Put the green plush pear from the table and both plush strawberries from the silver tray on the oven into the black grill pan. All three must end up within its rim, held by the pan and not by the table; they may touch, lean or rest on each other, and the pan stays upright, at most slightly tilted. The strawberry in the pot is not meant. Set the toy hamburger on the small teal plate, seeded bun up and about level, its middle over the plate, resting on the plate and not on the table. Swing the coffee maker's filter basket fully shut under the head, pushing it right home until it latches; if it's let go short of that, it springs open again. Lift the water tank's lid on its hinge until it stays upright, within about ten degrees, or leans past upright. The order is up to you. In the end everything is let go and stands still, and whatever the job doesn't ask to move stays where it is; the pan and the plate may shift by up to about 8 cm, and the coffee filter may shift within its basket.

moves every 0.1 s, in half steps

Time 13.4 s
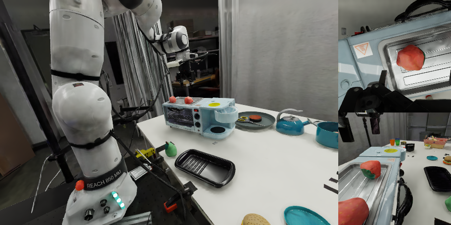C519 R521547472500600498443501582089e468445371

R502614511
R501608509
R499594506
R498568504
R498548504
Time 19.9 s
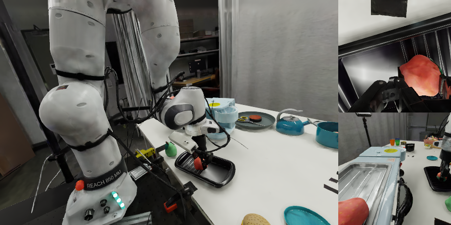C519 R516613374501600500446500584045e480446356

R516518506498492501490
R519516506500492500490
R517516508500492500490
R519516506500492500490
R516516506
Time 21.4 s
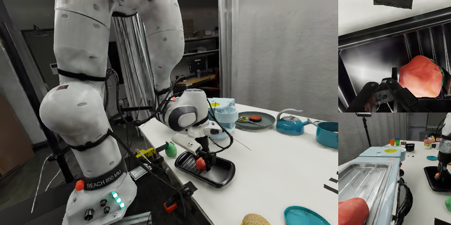C519 R518615375501600500443500582064e483448358

R497486499500502500506
R497478499
R497446499
R497416499
R507388503501502502460
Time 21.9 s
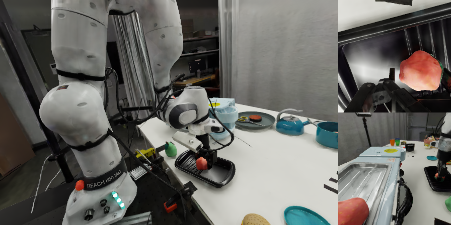C519 R520612376501600500443501582065e480446356

R513370505502502503460
R542378515512508511460
R566394522521514517460
R601414542539522529460
R629432557552528537465
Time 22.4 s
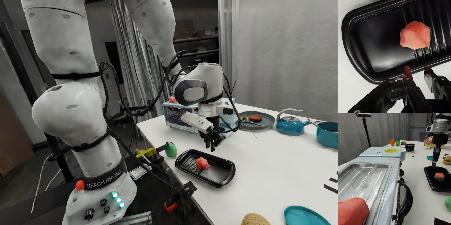C519 R531593379495599511451487586021e469439348

R643446567562532545475
R650456574569534547484
R654466579572536548494
R655472585573536550500
R655472588569532545500
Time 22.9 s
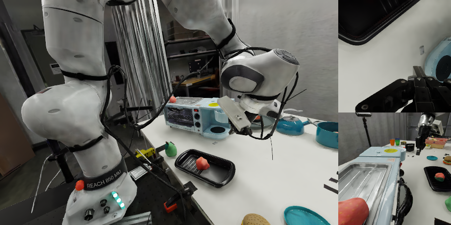C519 R557584388478583551482445582000e485447343

R655468588565530542500
R636468589554522533500
R616464588544518528500
R572466591531512520500
R537464596523508516500
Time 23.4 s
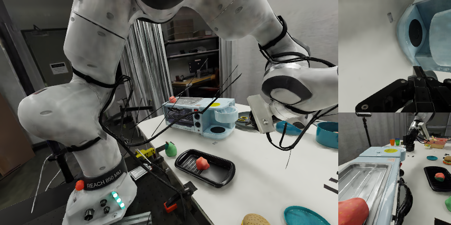C519 R578582398475563573502425566000e502463339

R496464593515504511500
R468466587511502509500
R449468581507500507500
R432474578505502507500
R422476573502502506500
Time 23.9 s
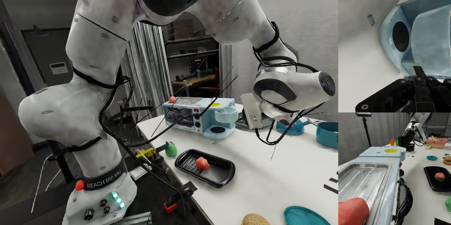C519 R573581410473558577504421562000e503464341

R418474571
R424470566
R432468564
R444468556
R453468552
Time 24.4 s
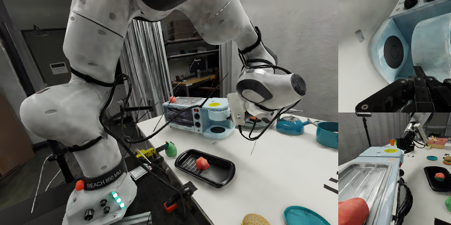C519 R564581419472558576506422562000e500460344

R460470547
R464472544
R468472541
R470474538
R474474532
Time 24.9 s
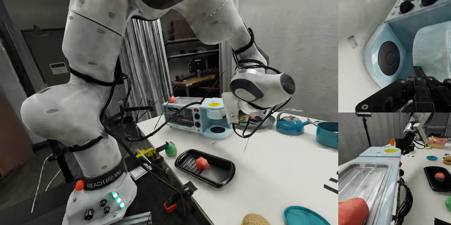C519 R560581424472559576506422562000e498459346

R478472527
R480472524
R480472524
R480472524
R480472524
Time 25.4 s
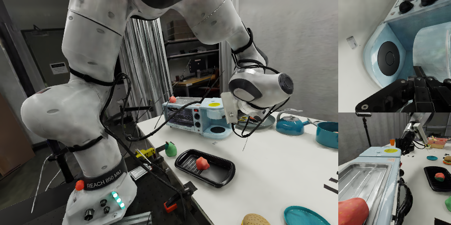C519 R560581424473559576506422562000e498458346

R480474524
R483476524
R483480524
R485484525
R486486526
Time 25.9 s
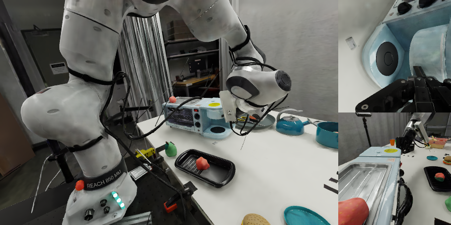C519 R559579424475560576506423563000e496456346

R486488526506498501500
R486488526506498501500
R492488517505498504500
R500488510505498504500
R519486489505498504500
R537484470505498504500
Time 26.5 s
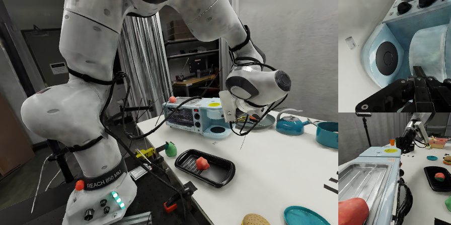C519 R560579423475560576506422563000e496456346

R558482472505498504500
R575486475
R587490503503496505500
R594500530500496507500
R597508553500496507500
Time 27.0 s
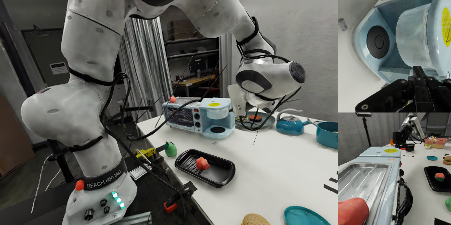C519 R571573424477558578504421561000e498458346

R598516566498496508500
R580520567498496508500
R562522559500496510500
R535522544498496508500
R514522531498498508500
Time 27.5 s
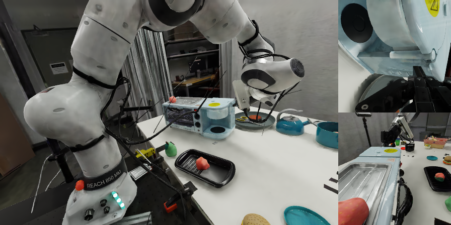C519 R580572438476558578504420560000e503466351

R502522518498498508500
R500520510496498508500
R498520508497498507500
R498520508497498507500
R498520508497498507500
R498520508497498507500
R498520508497498507500
R498520508497498507500
R498520508497498507500
R498520508497498507500
R497512507497498507500
R496504505497498507500
R494494502497498507500
R493482500497498507500
R490472500497498507500
R487464499497498507500
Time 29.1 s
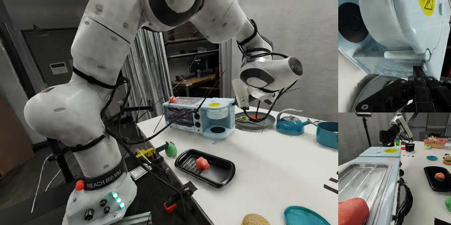C519 R580569439476558578504420560000e503465352

R484460499497498509500
R483464497497498509500
R486470500496498508500
R486476505496498508500
R492484513496498508500
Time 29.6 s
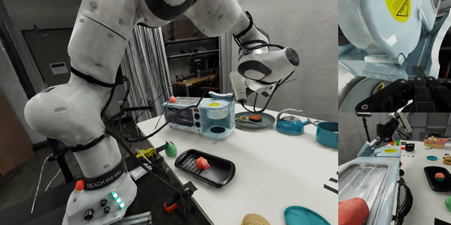C519 R578562443476557578504420559000e500462352

R498492518496500508500
R511500519496500508500
R525506519495500506500
R538510520495500506500
R547516523496502505500
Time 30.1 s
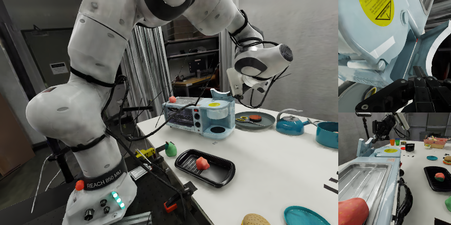C519 R578558449475557578504420560000e500462354

R550524519496500505500
R547532516495500506500
R541534506495500506500
R535532498495500506500
R530528491493500505500
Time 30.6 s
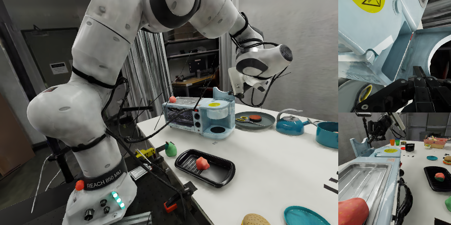C519 R581558453475556579505420559000e502466356

R526526489493500505500
R525524487493500505500
R523524487493500505500
R522520490
R518512495
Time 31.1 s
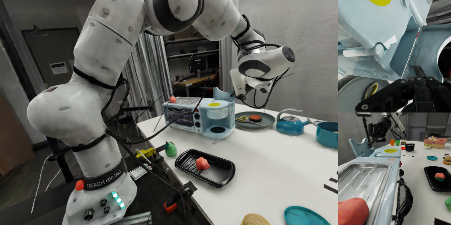C519 R583562452474558577506421562000e503468356

R512500499
R506494501
R504492502
R502492503
R502494503
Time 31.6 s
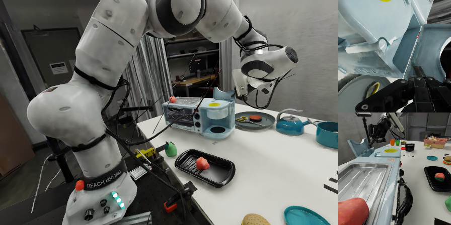C519 R584562451473558577506422562000e504469356

R502494503
R502494503
R495488496
R489484488
R466468475503500498500
R443454459502498496500
R402438463505480487500
R365428466509462474500
R339428484513442462540
